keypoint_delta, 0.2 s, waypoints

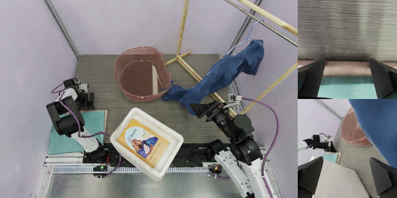R 205 653 336, -50 5 87, 62 72 31, 89. L -422 934 469, 0 95 30, 100 -1 1, 78. Camera 956, -2 87 49, 100 2 0

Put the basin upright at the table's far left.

R500500500500500500500500500 L505454516473499501529500500
